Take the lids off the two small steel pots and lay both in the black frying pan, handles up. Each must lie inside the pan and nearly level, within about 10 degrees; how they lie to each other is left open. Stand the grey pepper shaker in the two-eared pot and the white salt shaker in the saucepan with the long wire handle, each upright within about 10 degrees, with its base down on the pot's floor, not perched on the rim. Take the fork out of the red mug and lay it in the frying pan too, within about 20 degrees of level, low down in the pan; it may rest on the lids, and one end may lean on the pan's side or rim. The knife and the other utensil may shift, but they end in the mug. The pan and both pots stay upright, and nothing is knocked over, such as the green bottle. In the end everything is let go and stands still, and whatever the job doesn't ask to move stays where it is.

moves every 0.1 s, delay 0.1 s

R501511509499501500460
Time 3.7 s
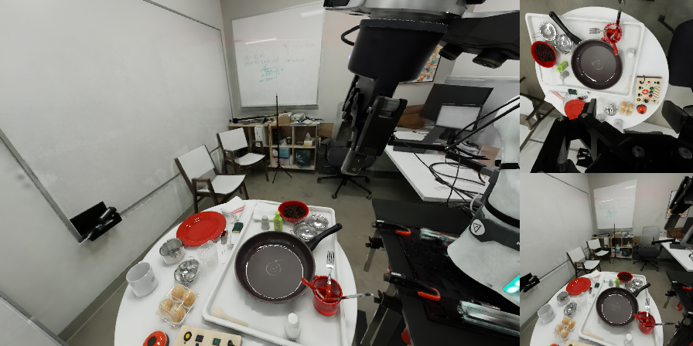C528 R529534313485597521477517404089e658454304

R502523517499502499460
R502532525498503499460
R502537530498503499460
R501538532498503500466
R501538533498502500476
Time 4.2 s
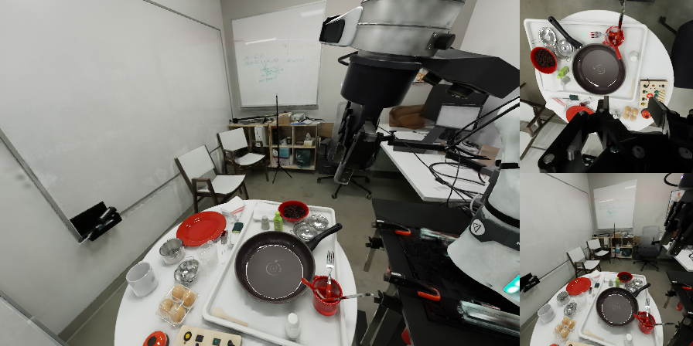C528 R531543318488597519473515405053e656454304

R501538533498502500485
R501537533498502499495
R501537533
R501537533499502499500
R501538533
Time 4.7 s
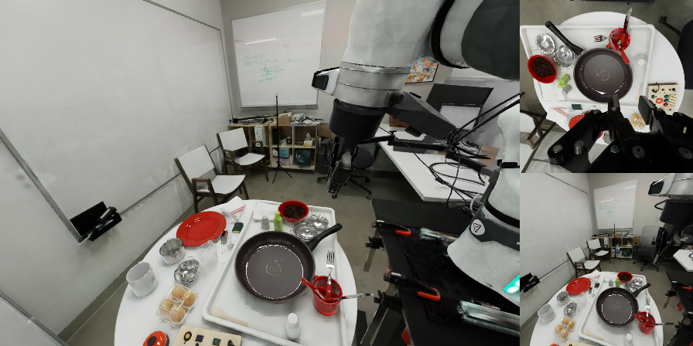C528 R532558329489598516468512406033e650451305

R501538533499502499500
R501538533498502499500
R501538533
R501539534498501499500
R501539534499501499500
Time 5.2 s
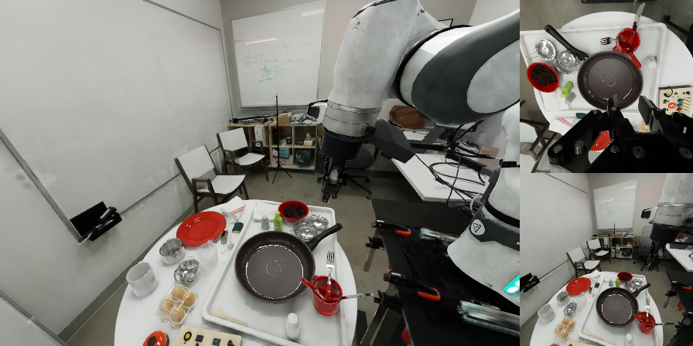C528 R534571340491599514464510407033e640449308

R501540533498502498500
R500540533
R500540533498502499500
R500540533498502499500
R500540533
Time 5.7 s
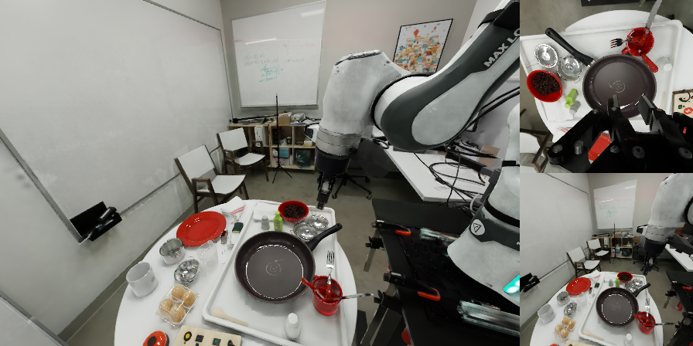C528 R535585350493599512460508409033e626447315

R499540533498501498500
R497540533498501498500
R496540534498502499500
R495541535498502499500
R496542535498503499500
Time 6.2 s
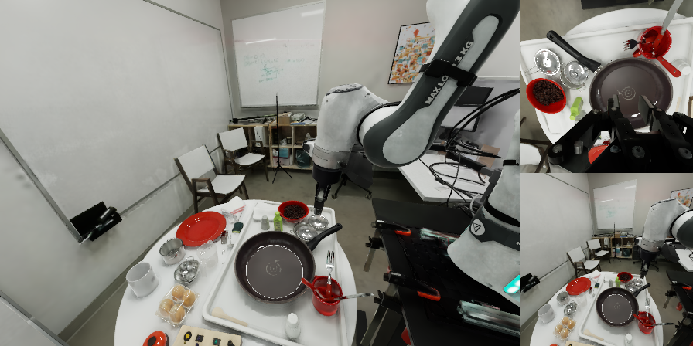C528 R538599361495599510458507410033e612449326

R496542535498503499500
R495542535498504499500
R495542534498504499500
R495543535498504499500
R496543535498503500500
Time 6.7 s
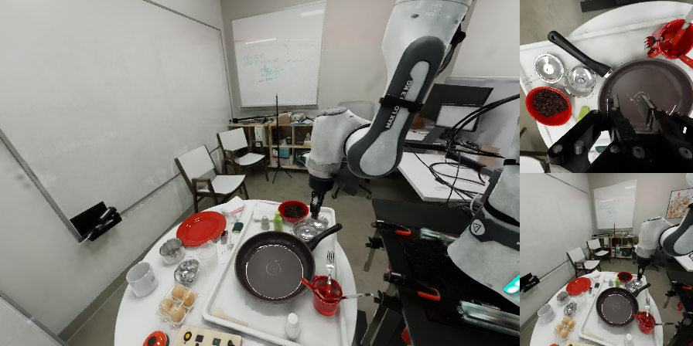C528 R539613371497600507453505412033e599456339

R496543536499502500500
R497543536499502500500
R498543536499501499500
R498543536499501499500
R497543537499501499500
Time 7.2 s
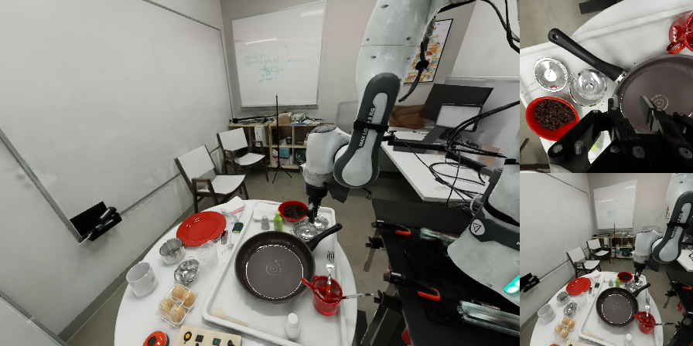C528 R540627381498600504448503414033e589466351

R497543538499501500500
R497544538499501500500
R497533529
R497530526499500500500
R496527524
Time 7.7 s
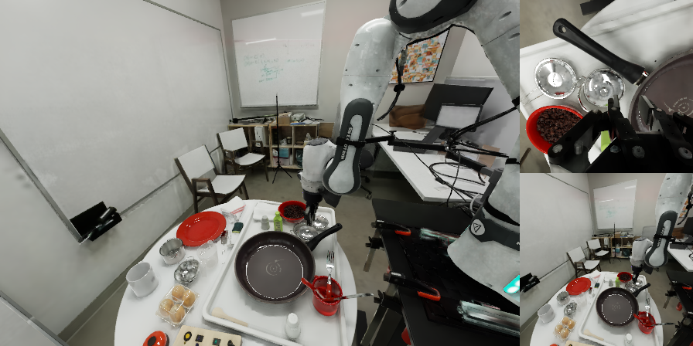C528 R541640392500600502445502416033e583477362

R495525523499500501500
R495519518
R495517516
R495515514499500501500
R495513513
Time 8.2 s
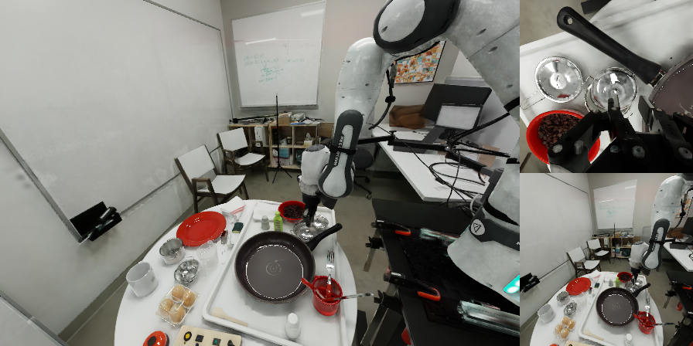C528 R542648397501600501444501417033e582484368

R495512512
R496511511
R496511510
R496511510499500500500
R496509509
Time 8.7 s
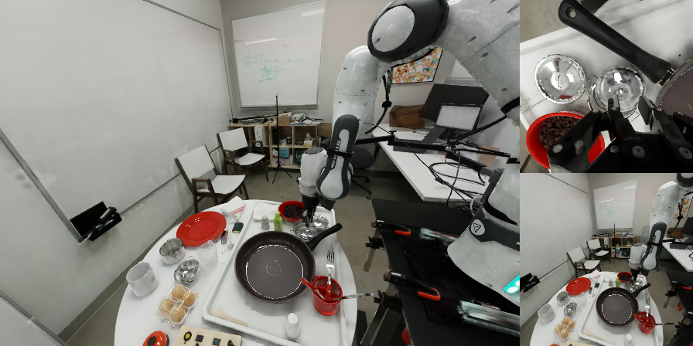C528 R542651400500600500443501418033e581487371

R496507507
R496505506
R496503505
R497502505
R497502504
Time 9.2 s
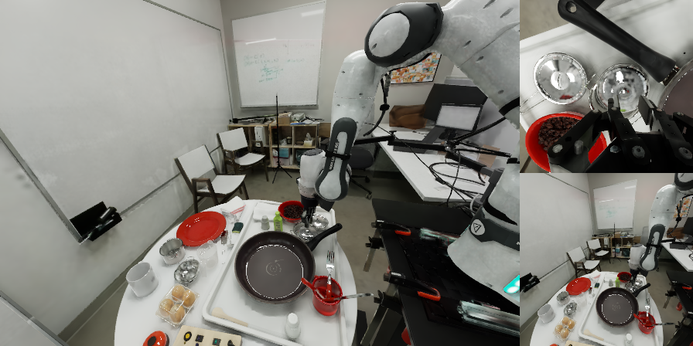C528 R541653401500600500443500418033e581489372

R498502504
R498502504
R498501504
R498501503
R499501502
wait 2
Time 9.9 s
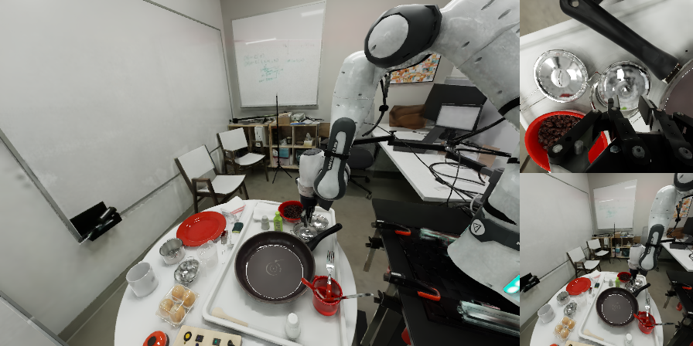C528 R541653403500600500443500418033e581490373

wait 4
R500509499
R500518498
R500525498
R499530499
R497524501
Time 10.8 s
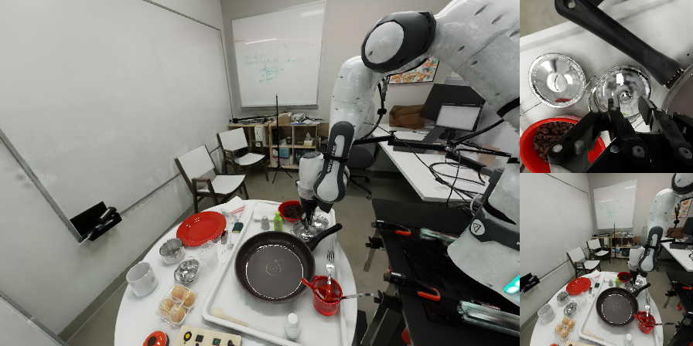C528 R542657401501600498443499418033e581493374

R496516503
R496509504503500502500
R497503505503500502500
R498501505503500501500
R498501505503500501500
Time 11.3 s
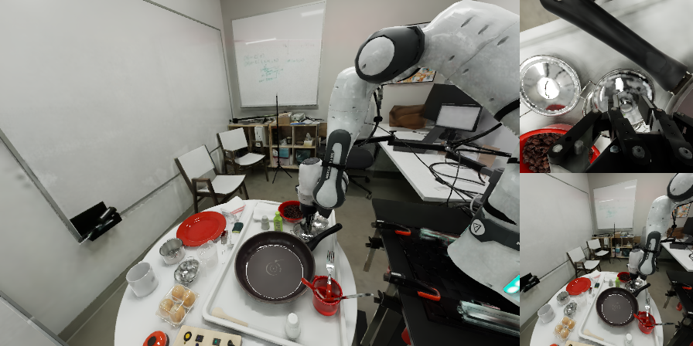C528 R541662401501600497443498418033e579498375

R499501505503500501467
R499501503502500501467
R500501501501500500470
R500501500501500500479
R501500500500501500484
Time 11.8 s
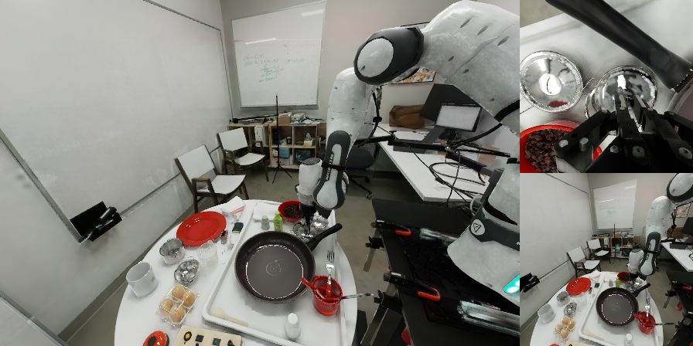C528 R541662402500600499444500417016e578498375

R501500500500501500484
R501500499500501500484
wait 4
R498497503
R495494507
R492483510
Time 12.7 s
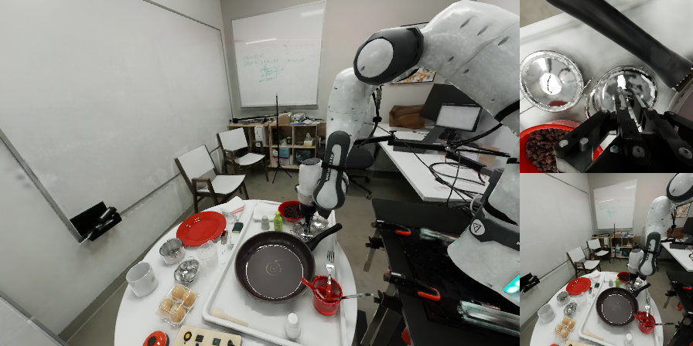C528 R541662402500600500444500417016e578498374

R489472513
R489456514
R489442513
R493450508
R498462502
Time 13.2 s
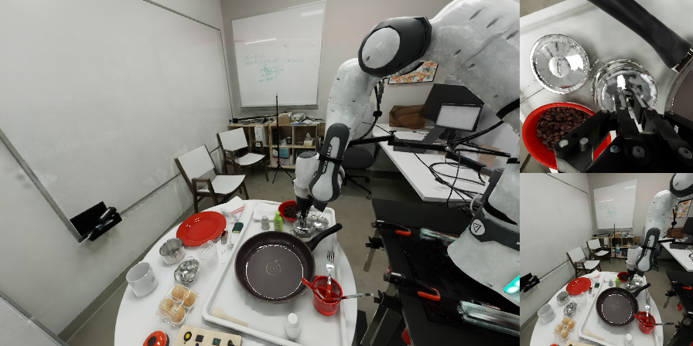C528 R536655407499600502443501418016e580493373

R504477496497499499490
R506487492497498499490
R506491492497498499490
R504491495498498499490
R502491499
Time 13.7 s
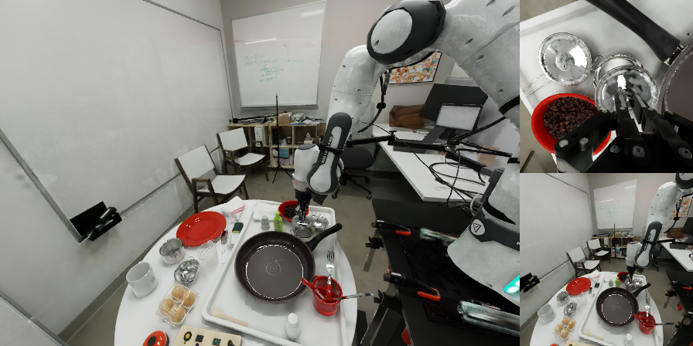C528 R536649407500600500442500418016e583488372

R500493500
R499496501
hold
hold
R500502500
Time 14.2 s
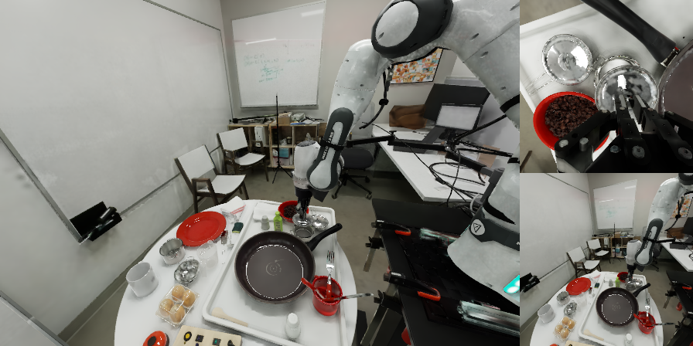C528 R536646407500600500444500417016e584486371

R500502500
R499502501
R499502501
R499502501
R499502501
R499502501
R499502501
R489504492
R478506483
R468509475
R462511471500502500490
R459512471501503500490
R459513474501504500490
R460514476501505500490
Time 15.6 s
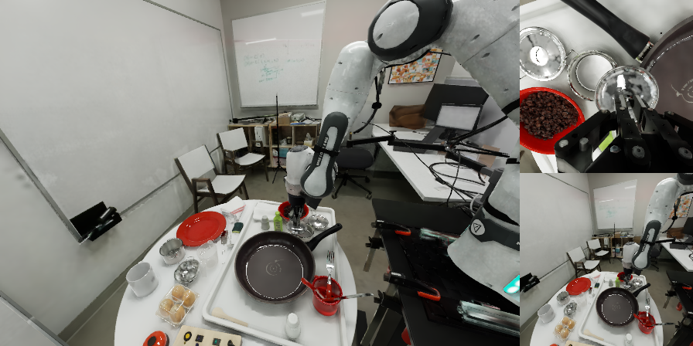C528 R526648397500600499445499417016e578488367

R461515479501505499490
R461515480501505499490
R461516481501505499490
R460516481501504499490
R460516481501504499490
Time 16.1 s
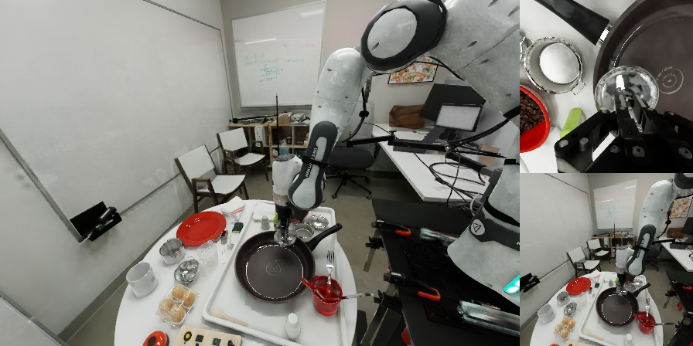C528 R512651386499600499442499418016e570492361

R460517481501504499490
R459518481501505499490
R459519482501505499490
R458520482501505499490
R460523483501505499490
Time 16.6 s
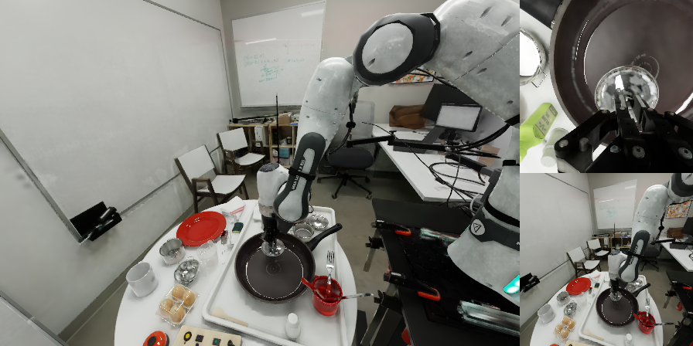C528 R499655377499600499440498420016e563498356

R463524485501504499490
R470522490501504499490
R477523494502504499490
R483524498502504499490
R486523501502503499490
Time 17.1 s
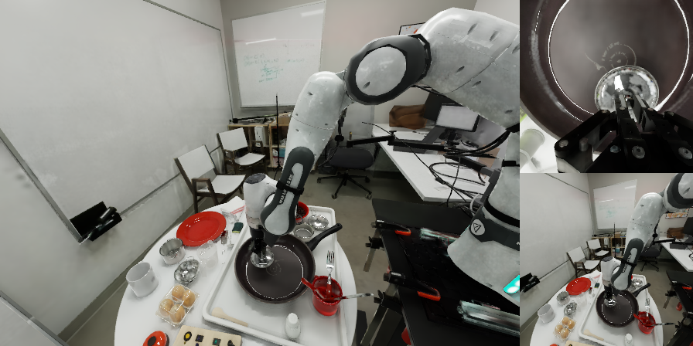C528 R488660370499600498439498421016e557506352

R490519503502503499490
R492518505502503499490
R494516505502503499490
R495515505502503499490
R496515505502502499490
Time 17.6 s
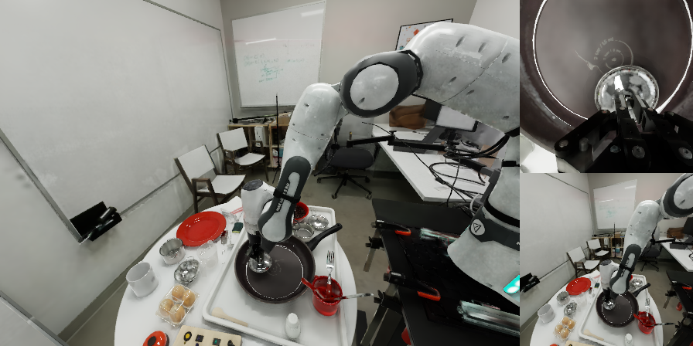C528 R486666369499600498438498421016e556511351

R496515505502502499490
R496513505502502499490
R496511505502502499490
R497509505502502499490
R497508505502502499490
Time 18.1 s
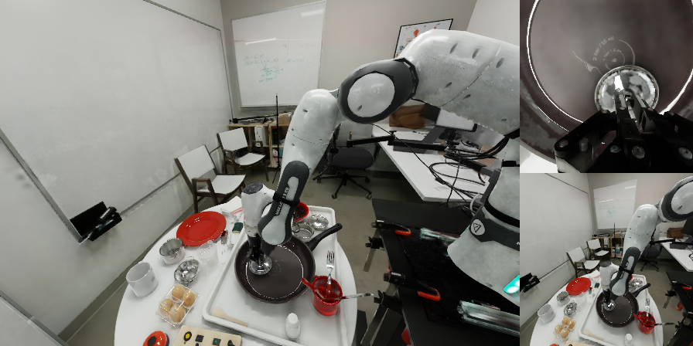C528 R486669369500600498438498422016e555514352

R497507505502502499490
R497506505502502499514
R497506505502502499514
R498505505502502499514
R498505504502502499507
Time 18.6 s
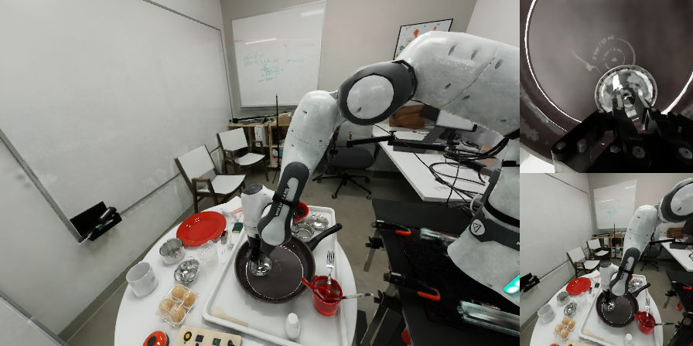C528 R486669370499600498438498422027e555515352

R498505503
R498504502
R499502501
hold
hold
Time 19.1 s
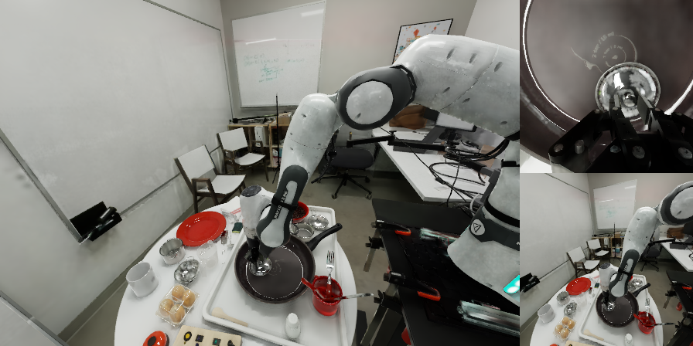C528 R485671370500600499436500423030e554516351

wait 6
R501481501
R501463502
R504459515
R509460526
R514468536
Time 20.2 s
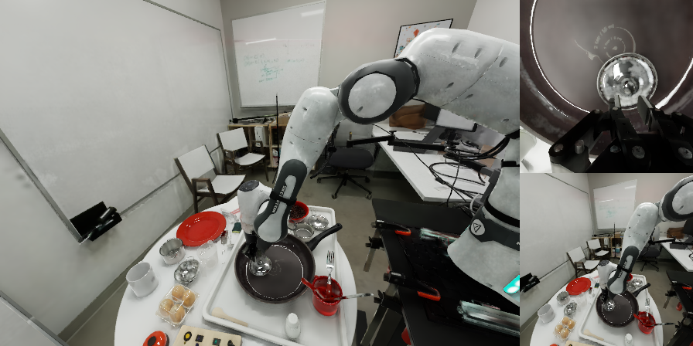C528 R483665373500600500436500423030e555513351

R516476541
R516481541499497499524
R514483540499497500524
R510483538499497500522
R507482539498496500512
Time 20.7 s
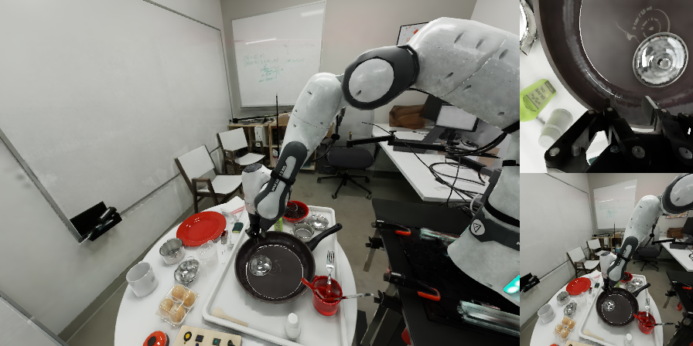C528 R488657390501600501434501425046e560508358

R505482540498496500500
R504483540498496501500
R503484540498497501500
R503486539498497501500
R501490526498497501500
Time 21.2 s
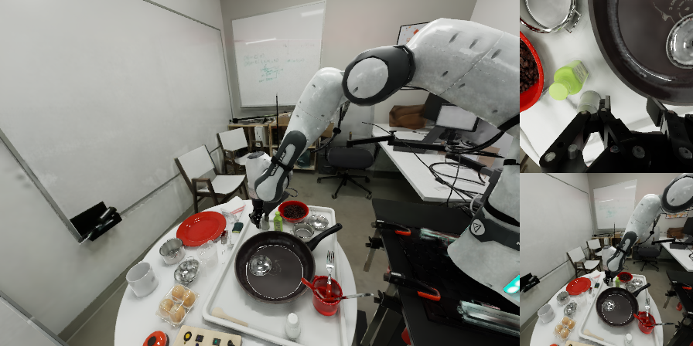C528 R491652407502600502435502424054e564508364

R500493523498497501500
R499496520498497501500
R498497520498497502500
R497500517498497502500
R497504515498497502500
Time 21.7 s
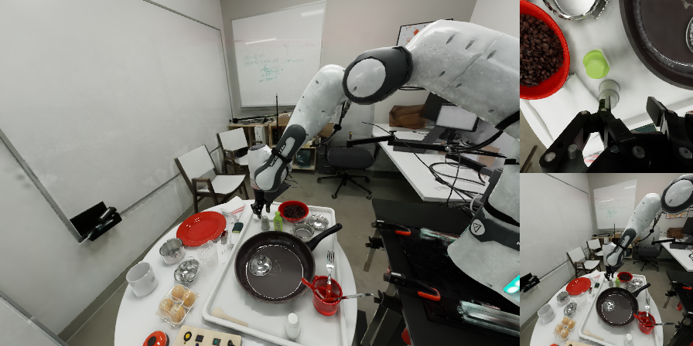C528 R493649417502600502435503424054e567508367

R496507512498497502500
R495509510498497502500
R495509509497497502500
R495508508497497502500
R495507509498497502500
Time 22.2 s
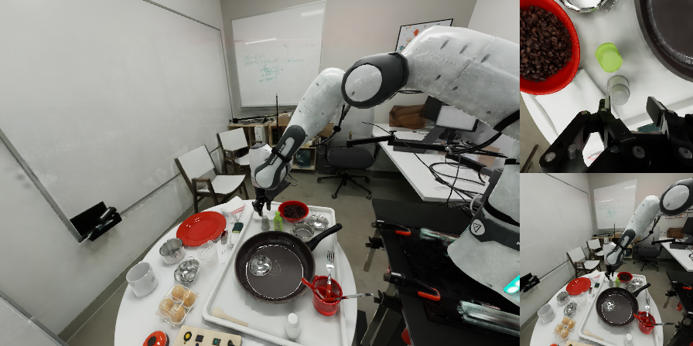C528 R493650422502600502435503424054e567510369

R495506508498497502500
R495506505498498502500
R495505503498498502500
R495504502498498502500
R495504501498497502500
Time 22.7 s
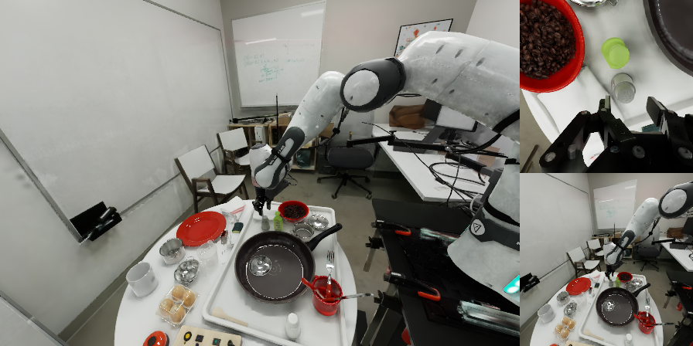C528 R494651425502600502435503424054e568513370

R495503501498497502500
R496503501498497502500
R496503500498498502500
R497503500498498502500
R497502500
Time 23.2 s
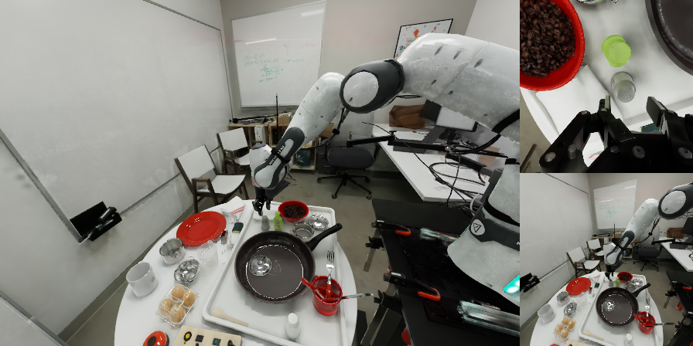C528 R493652425501600501436502423054e568513371

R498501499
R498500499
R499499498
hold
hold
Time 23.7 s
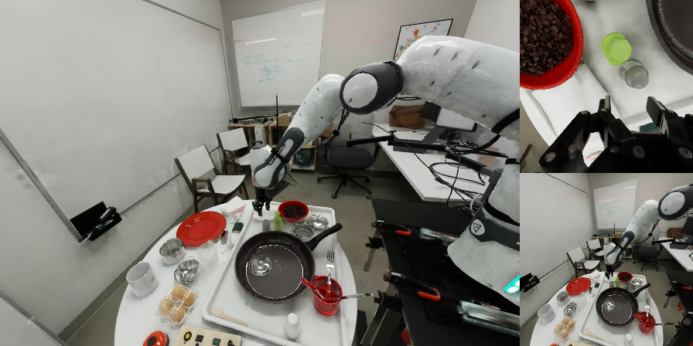C528 R492652425500600500437500422054e568514372

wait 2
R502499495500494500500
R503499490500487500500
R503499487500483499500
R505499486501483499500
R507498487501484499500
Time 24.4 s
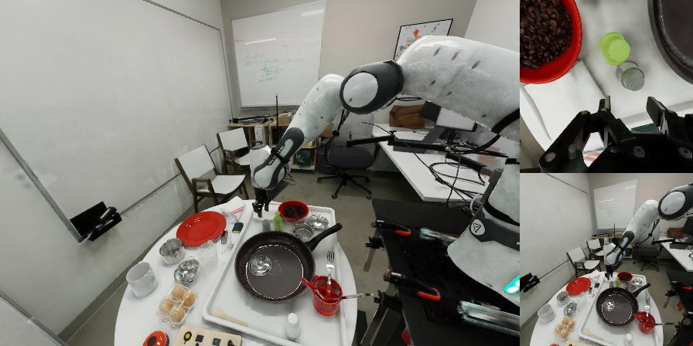C528 R491652423500600499446499416054e568514372

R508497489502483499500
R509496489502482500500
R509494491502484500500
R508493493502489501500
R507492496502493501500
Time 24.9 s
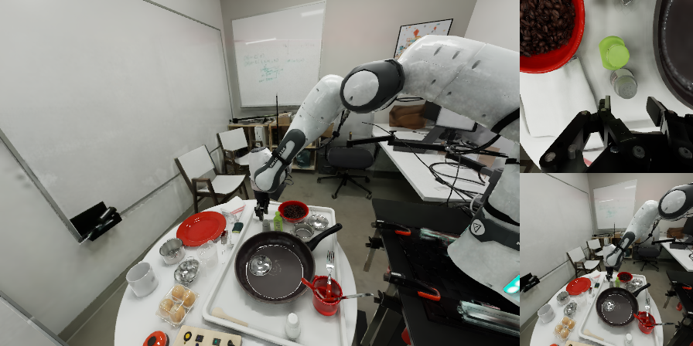C528 R492654419501600498462498407054e568514372

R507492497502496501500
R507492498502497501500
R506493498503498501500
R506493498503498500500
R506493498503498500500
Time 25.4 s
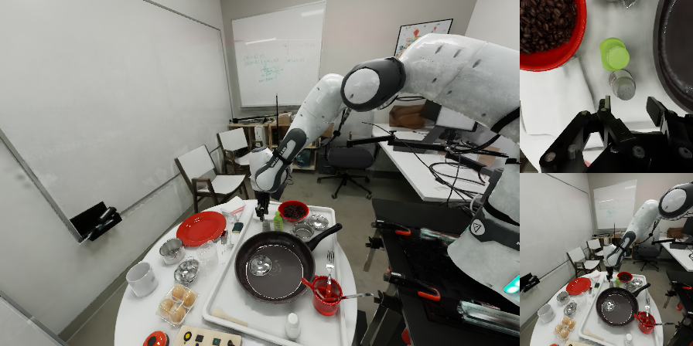C528 R492654418500600498466498406054e569513372

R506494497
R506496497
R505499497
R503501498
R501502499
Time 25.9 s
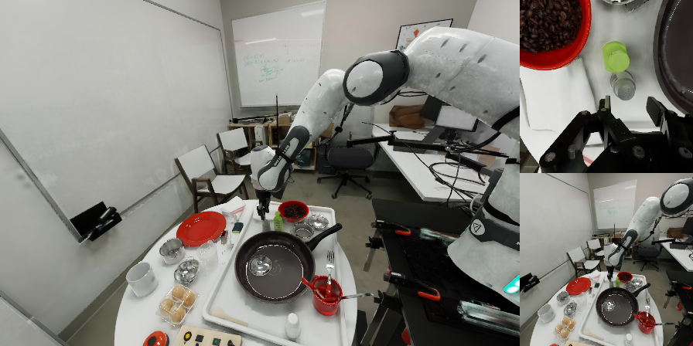C528 R494651418500600500468500405054e569510372

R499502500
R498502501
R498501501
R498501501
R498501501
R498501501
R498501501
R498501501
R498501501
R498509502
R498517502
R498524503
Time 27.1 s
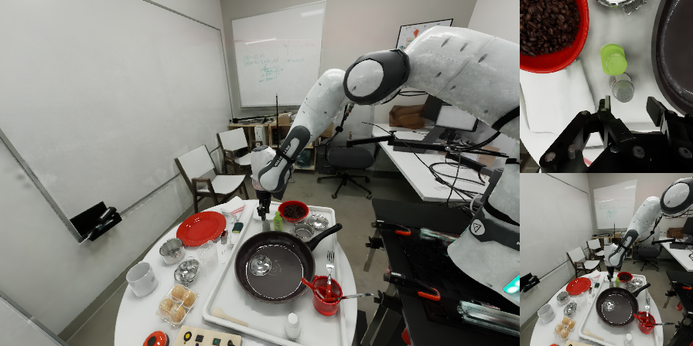C528 R494652417501600500467500406054e569510372

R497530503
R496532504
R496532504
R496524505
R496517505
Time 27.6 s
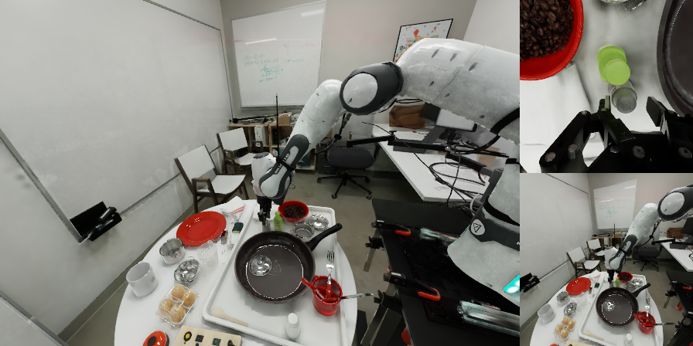C528 R494660416501600499466499406054e569516372

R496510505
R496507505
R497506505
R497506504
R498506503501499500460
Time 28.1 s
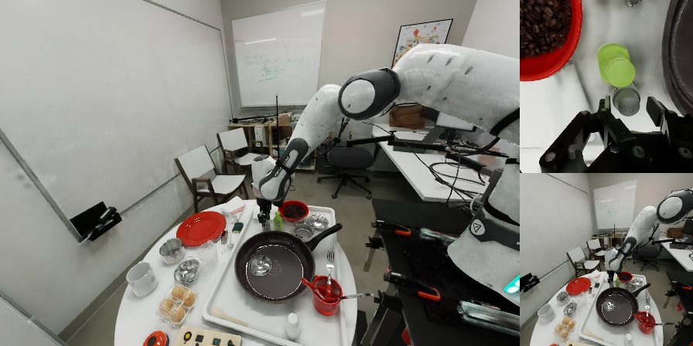C528 R494662417500600499466499406054e568519373

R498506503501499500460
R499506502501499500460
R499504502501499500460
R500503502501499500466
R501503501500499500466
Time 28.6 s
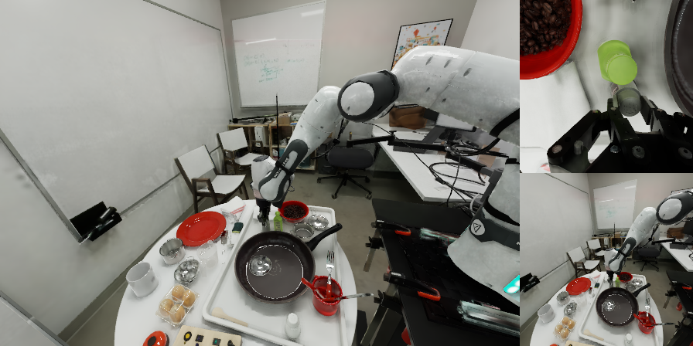C528 R493663417500600500466500406035e568520373

R501503501500499500466
R502503501
R502503501
R502503501
R502503500
R502500500
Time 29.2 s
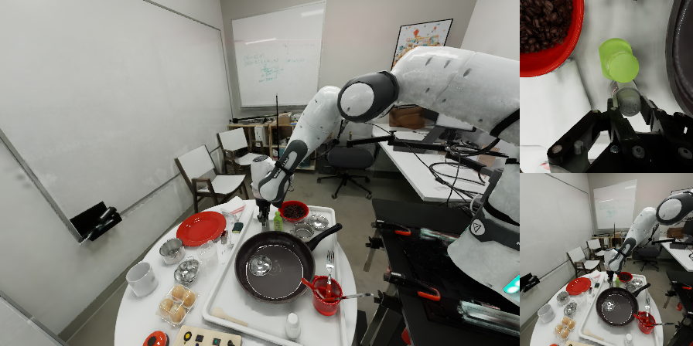C528 R493663418500600500467500406034e568519372

R501496500
R499484501
R496471501
R494456502
R492442501
R496448498
R502460492497500497490
R507474488496500497490
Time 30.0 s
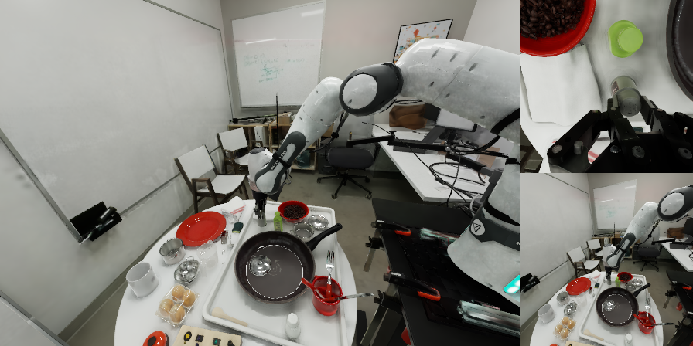C528 R488653422498600503467502406034e568515372

R509483485496501498490
R509486485496501498490
R508486486496501498490
R507485488497501499490
R505487491497501499490
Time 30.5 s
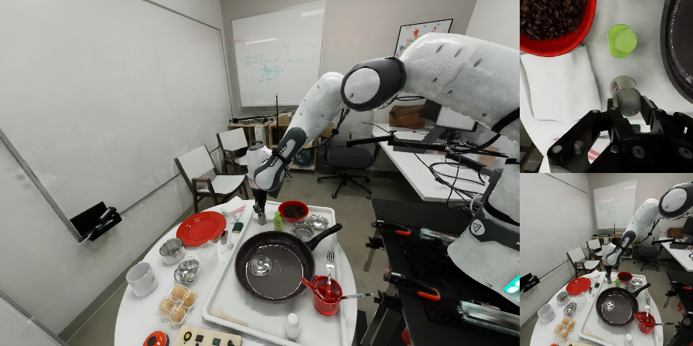C528 R489650421500600502468502405034e568512371

R505491494
R504497497
R502501499
R500504500
R498504501
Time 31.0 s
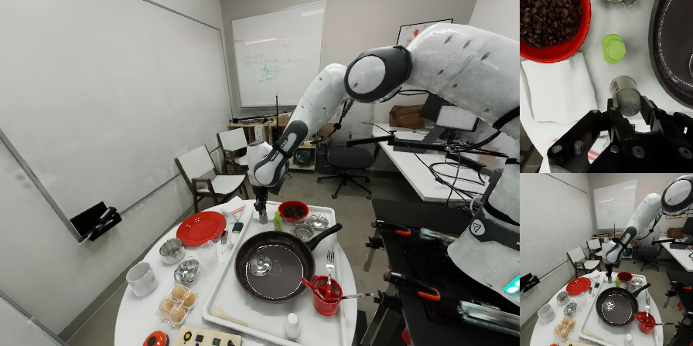C528 R491647418501600500467500406034e569508371

R497503502
R496503502
R496503502
R496503502
R496503502
R496503503
R498484494500502501490
R500465485501504501490
R507448478501506501490
R517435472501508500490
R531434470501509499490
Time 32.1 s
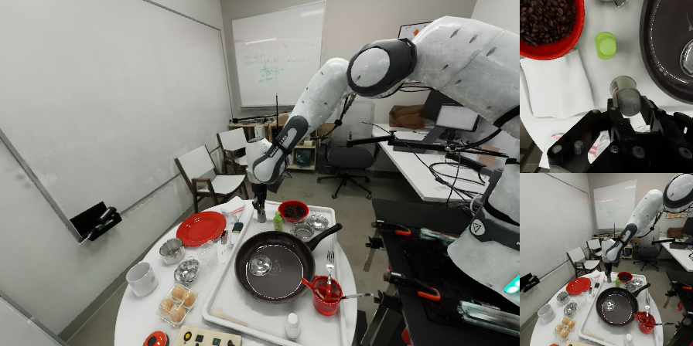C528 R489641416499600499465499406034e571503370

R543437469501510498490
R553450473501510498490
R558461478501509498490
R562475485501509499490
R563483490501509499490
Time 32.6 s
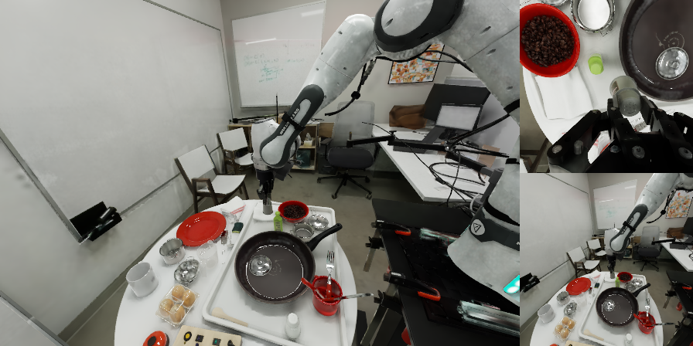C528 R499623408500600499458499409034e578484364

R562491494501509499490
R560496496502508500490
R557501497502508500490
R555506497502508500490
R550512497502508500490
